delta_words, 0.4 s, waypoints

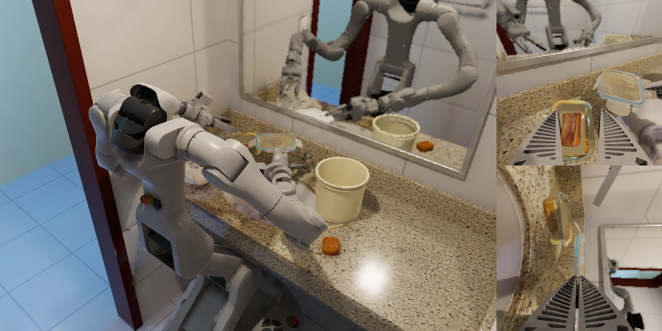R 116 959 1511, -1 14 99, 0 -99 14, 1. L -76 921 1660, 80 50 32, 37 0 -93, 73. Camera 1087, 0 56 83, 100 0 0

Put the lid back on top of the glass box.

R left 106 down 5 away 112 ccw 15 tipleft 1 close 1 L right 0 tipaway 0 open 2
